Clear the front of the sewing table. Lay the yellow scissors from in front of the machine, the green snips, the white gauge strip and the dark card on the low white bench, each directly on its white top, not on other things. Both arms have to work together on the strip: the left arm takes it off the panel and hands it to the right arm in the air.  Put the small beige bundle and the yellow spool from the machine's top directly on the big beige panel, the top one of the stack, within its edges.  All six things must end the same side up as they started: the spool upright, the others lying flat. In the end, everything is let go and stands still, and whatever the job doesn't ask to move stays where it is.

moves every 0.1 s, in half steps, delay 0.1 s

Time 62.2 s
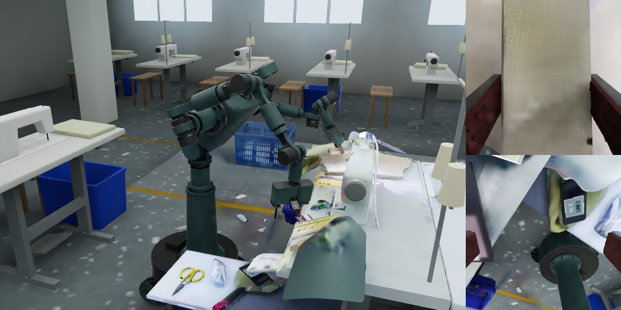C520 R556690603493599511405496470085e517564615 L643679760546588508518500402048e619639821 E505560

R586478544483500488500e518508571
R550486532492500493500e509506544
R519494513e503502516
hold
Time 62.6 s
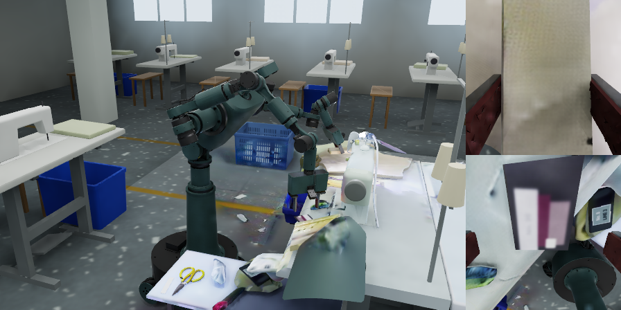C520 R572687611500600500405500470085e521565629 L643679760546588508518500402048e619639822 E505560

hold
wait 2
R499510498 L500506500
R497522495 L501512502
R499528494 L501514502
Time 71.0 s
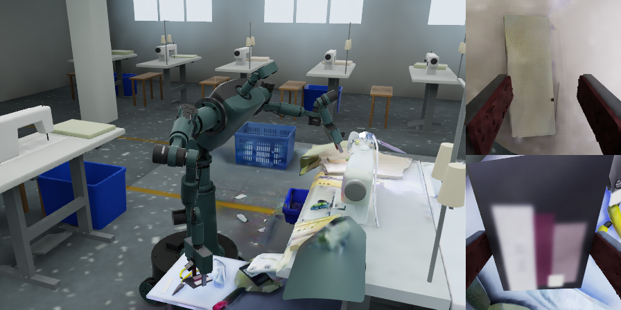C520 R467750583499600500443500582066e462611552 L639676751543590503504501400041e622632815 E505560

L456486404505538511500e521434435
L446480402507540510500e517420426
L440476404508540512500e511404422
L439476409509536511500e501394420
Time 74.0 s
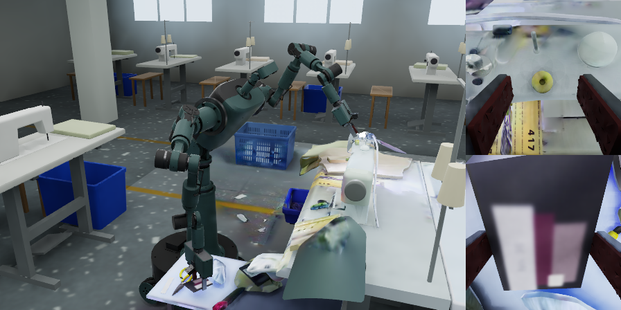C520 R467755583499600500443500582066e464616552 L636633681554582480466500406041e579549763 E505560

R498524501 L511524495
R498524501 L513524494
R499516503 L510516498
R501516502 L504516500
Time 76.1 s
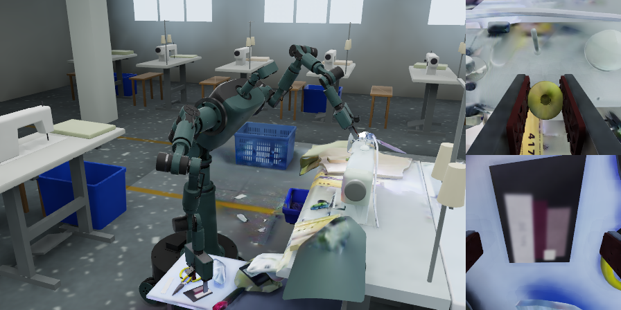C520 R467757584499600500443499582080e464617552 L638635681553582481467500406018e580550761 E505560

R500476500500500500473 L492482502
R502472499500500500486 L492480502
R502472499 L492482502
R500484500 L496490502
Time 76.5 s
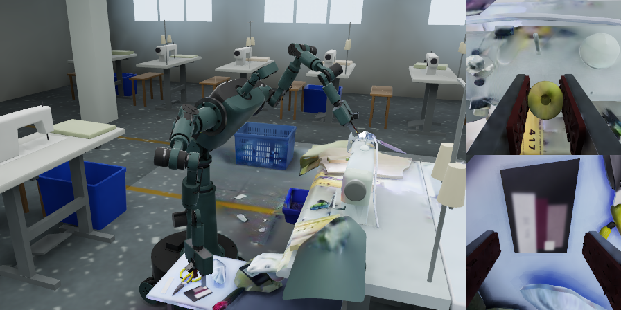C520 R468752584499600500443499582055e463613552 L636632682553582481467500406018e579549763 E505560

L498498501
hold
hold
hold
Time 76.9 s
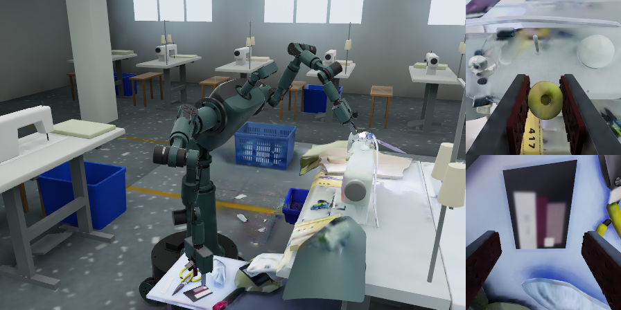C520 R468750584499600500443499582054e463611552 L636631682553582481467500406018e580548765 E505560

hold
L504502518501496502490e505496511
L515504570503486503490e521486541
L520506629507474506490e539478579
L519506665505470506490e549478610
L516504678503468503490e552484630
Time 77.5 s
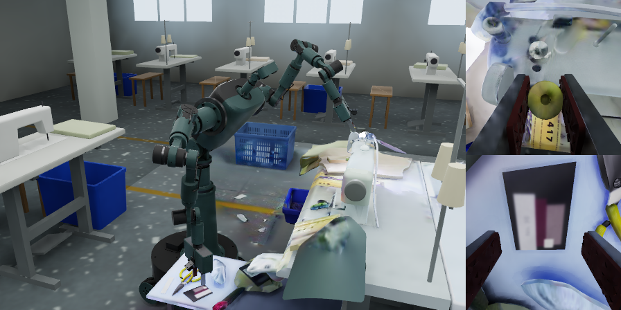C520 R467750584499600500443499582054e462611552 L639632701553584491480502402018e584545775 E505560

L509502670501472497490e547496635
L505498643497478493490e536504625
L502496609494484492490e526510603
L504496562495492494490e516510563
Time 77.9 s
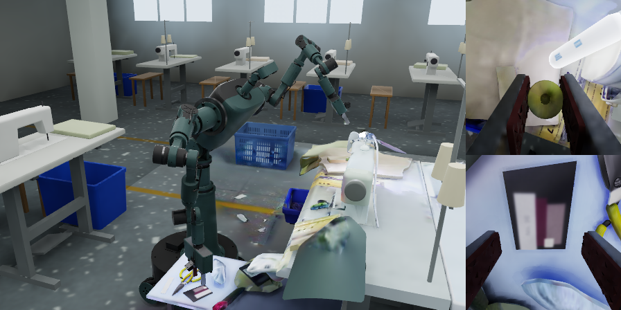C520 R468750584499600500443499582054e463611552 L640632738556583502502501400018e593544801 E505560

L501498522e506506523
hold
hold
hold
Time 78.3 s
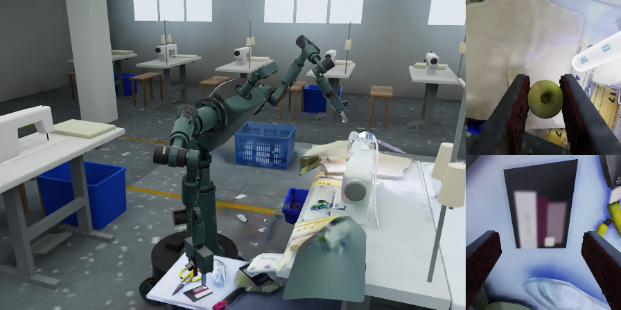C520 R468750584499600500443499582054e463611552 L640632741557582502502501400018e595546808 E505560

hold
L509510509500496500490e506504499
L532538536501488497490e519514502
L555574567500478496490e535528508
L561604593500474496490e545540512
L553624610503474497490e551548516
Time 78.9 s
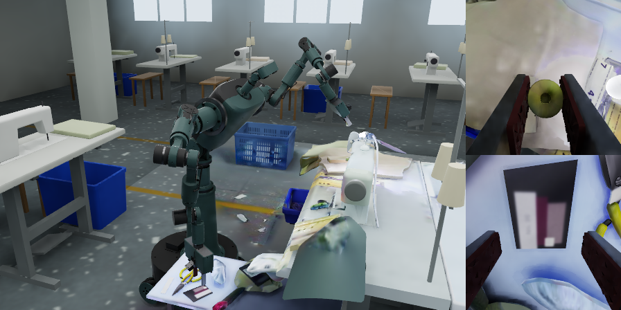C520 R468750584499600500443499582054e463611552 L649642751560580508514500401018e599549809 E505560

L534636617502476499490e552554518
L509636610500480504490e549556521
L491620595499486507490e541550521
L483596572499490507490e531542514
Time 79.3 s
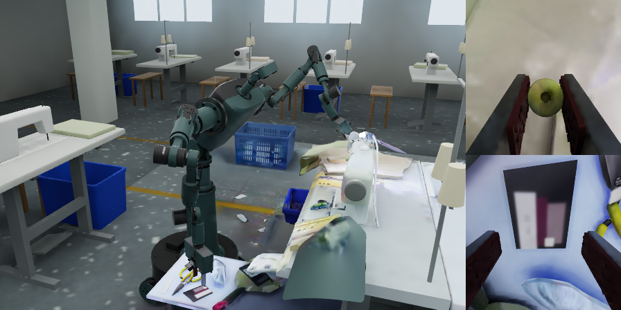C520 R468750584499600500443499582054e463611552 L655670775557580518531500405018e609560812 E505560

L484558541500496504490e519526509
L491522515e506510504
L497504503
hold
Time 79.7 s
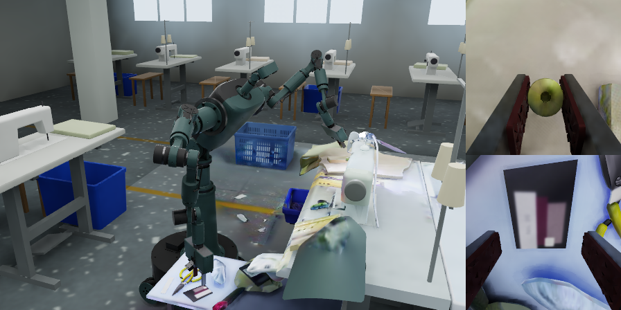C520 R468750584499600500443499582054e463611552 L652680783554582520534500406018e613565814 E505560

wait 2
R509498505502496499500e504498500
R538488520506484495500e514488502
R571470540513472490500e528474504
R598452554518458487500e542458509
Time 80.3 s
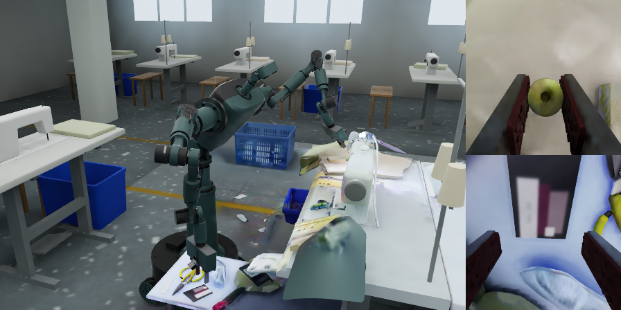C520 R472748586502600504436498577054e465609552 L652680782554582520534500406018e613565814 E505560

R611434563518444483500e549444515
R609418569518436481500e551430520
R601402570516428482500e551414529
R582394563512426483500e544404539
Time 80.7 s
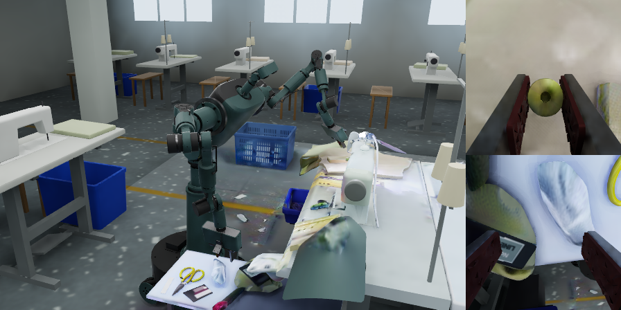C520 R495733601509598520409499542054e474596556 L652680782554582520534500406018e613565814 E505560

R559392556507424486500e534398546
R536394545502426486500e524396553
R518402534501434488500e513400556
R505412524499444494500e507408558
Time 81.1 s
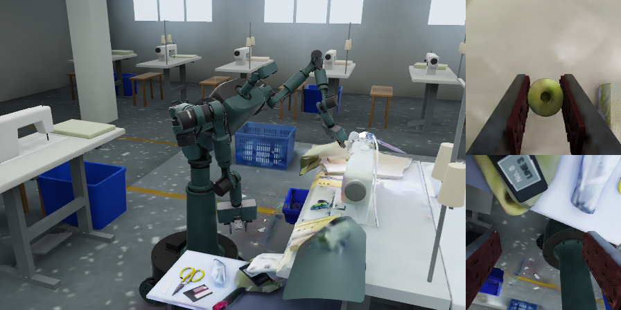C520 R506710613505595529401509486054e482576566 L652680783554582520534500406018e613565814 E505560

R496430515497454497500e499426551
R493452508497466497500e496448539
R495472503499480498500e497468526
R498490501e498488510
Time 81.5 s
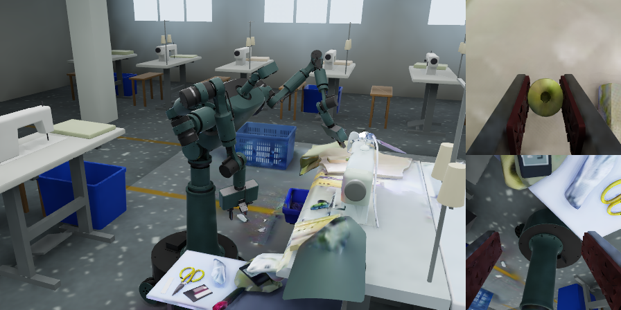C520 R505696616498596529411512455054e482561575 L652680783554582520534500406018e613565814 E505560

hold
hold
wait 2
R517500494496490495500e510498507
R562504482489462485500e532500516
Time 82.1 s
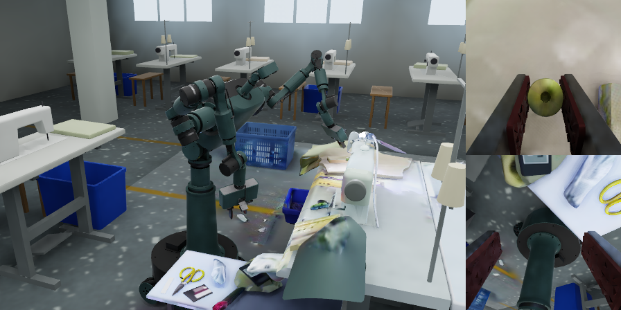C520 R505696615498596528412512454054e483560577 L652680783554582520534500406018e613565814 E505560

R622504477482430471500e559506528
R674496490478406462500e578510541
R713484518475394456500e590518551
R730472554474392455500e591524557
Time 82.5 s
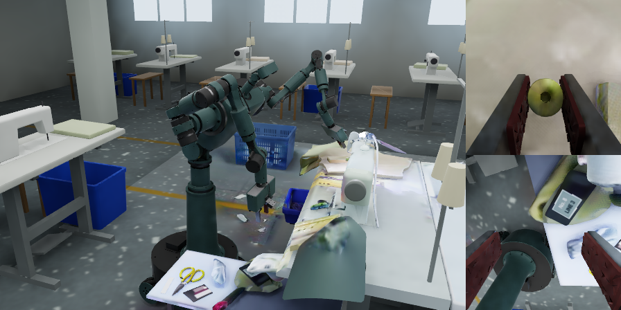C520 R535695612510598516456518412054e495561584 L652680782554582520534500406018e613565814 E505560

R720462587477400456500e584530558
R695452601481414458500e568530552
R644456596485436467500e551524543
R585472564491462480500e532516527
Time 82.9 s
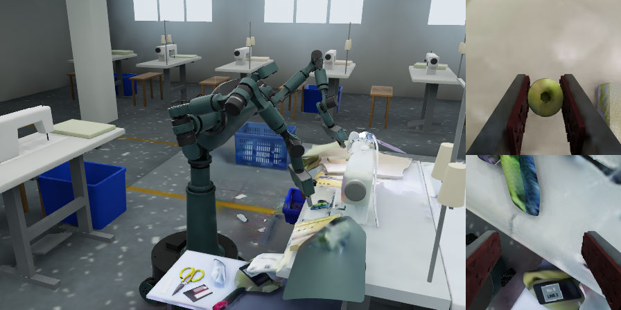C520 R580686630532594514528505404054e511566594 L652680782554582520534500406018e613565814 E505560

R531490525497486493500e511508510
R504500505
hold
hold
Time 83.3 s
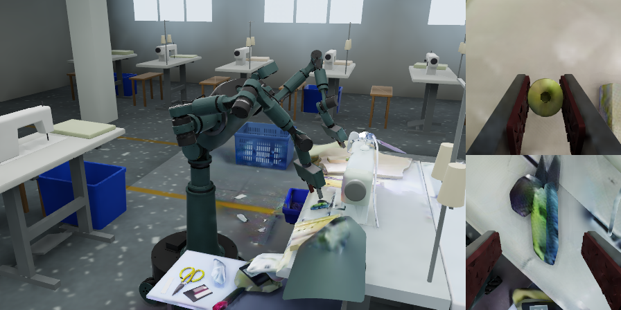C520 R587684636535592515540500408054e515568598 L652680783554582520534500406018e613565814 E505560

hold
R502512499 L502506499
R502524499 L500512500
R502528499500502500500 L500512500
R504530498 L500514500
R504526498 L500512500
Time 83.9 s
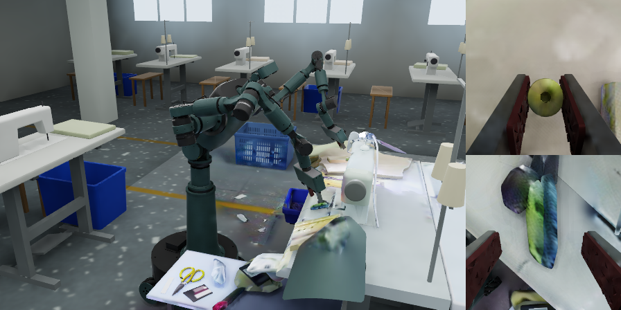C520 R588689635535592515539500408054e517571598 L652683783554582520534500406018e614567813 E505560

R504524500 L500518500
R508524503 L500524500
R506524504 L500526500
R503524503 L500526500
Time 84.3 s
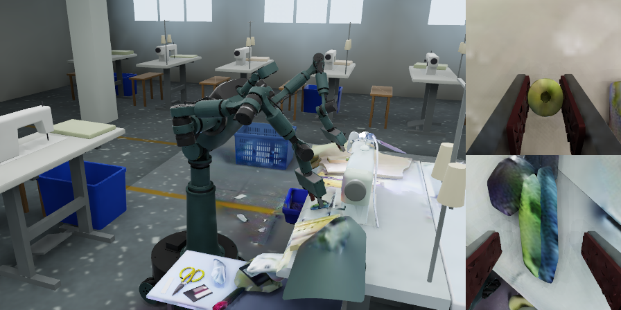C520 R589694636535592515539500408054e519575598 L652687783554582520534500406018e616569812 E505560

R503524501 L498524501
R503520501 L498520501
R503514501 L500516500
R501508502500500500465 L500508500500500500520
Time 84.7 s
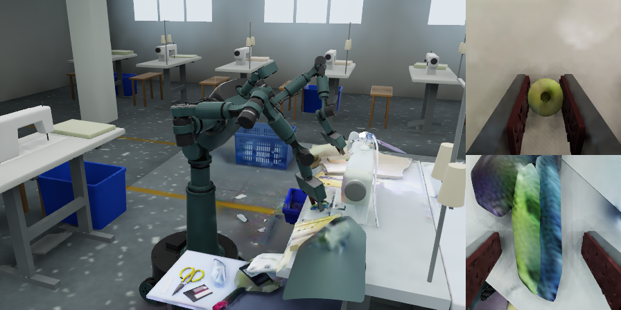C520 R589698636535592515539500408054e521578599 L652691783554582520534500406018e618572810 E505560

R500502500500500500465 L500502500500500500520
R500500500500500500479 L500500500500500500511
R498502496500502500488
R497498499500502500488
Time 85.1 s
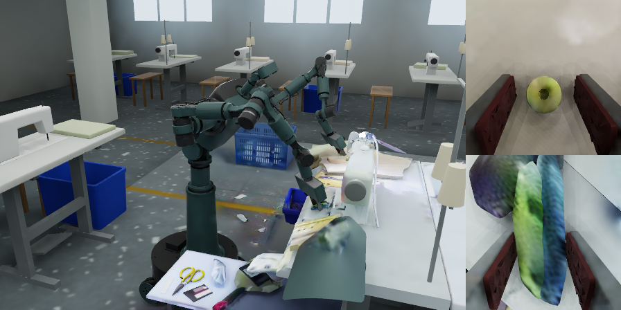C520 R590699636536592515539500408031e521579599 L652691783554582520534500406037e618573810 E505560

R500498500500500500488
R500490500 L500488500
R498480501 L500476500
R498486501 L500484500
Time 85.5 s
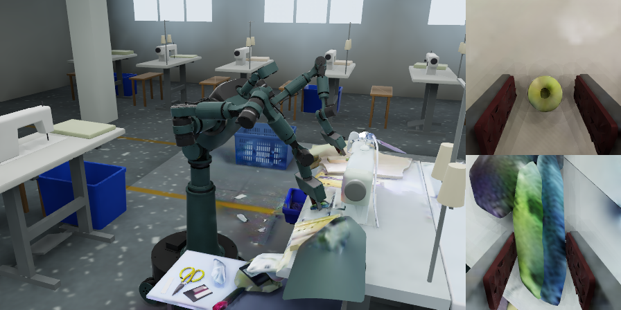C520 R589697636535592515539500408031e520577599 L652689782554582520534500406037e617572810 E505560

R496486502 L500484500
R492478502 L500478500
R492474502 L502476499
R493478503 L502480499
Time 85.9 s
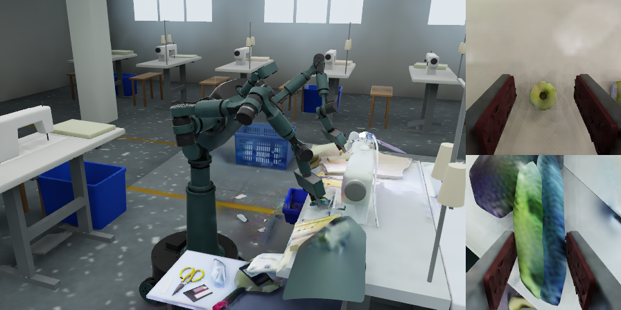C520 R588694636535592515539500408031e519574599 L652686782554582520534500406037e616569812 E505560

R495480503 L500478500498498501540
R494478501 L500474500500500500540
R492476502 L499472498500500500533
R493476503 L499470498500500500514
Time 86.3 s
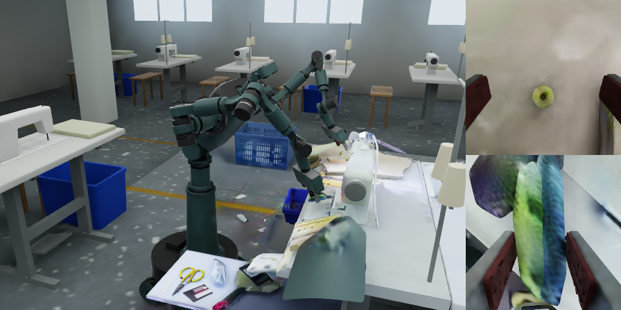C520 R586689637535592515539500408031e517571599 L652681782554582520535500406077e614565814 E505560

R496486502 L502482499
L502496499
hold
hold
